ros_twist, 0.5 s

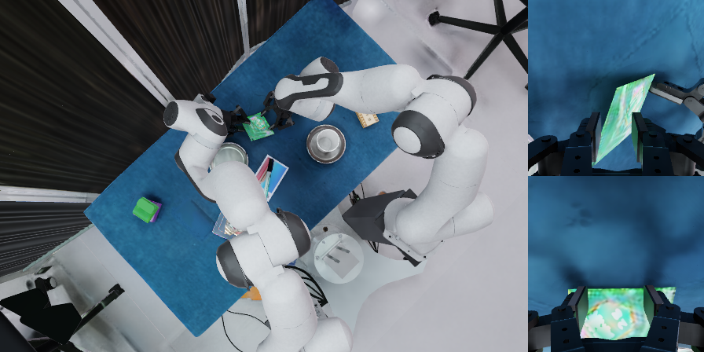R 560 -133 20, 13 60 -79, -98 20 -1, 45. L 597 -50 66, -31 -47 -82, 10 -88 47, 25. Camera 312 105 1496, 8 -6 -99, -67 -74 0

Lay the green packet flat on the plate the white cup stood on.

right_twist: {linear: {x: 0.000, y: -0.001, z: 0.000}, angular: {x: 0.00, y: 0.00, z: 0.00}}
right_gripper: {position: 0.045}
left_twist: {linear: {x: -0.004, y: -0.011, z: 0.019}, angular: {x: -0.32, y: -0.05, z: -0.43}}
left_gripper: {position: 0.025}
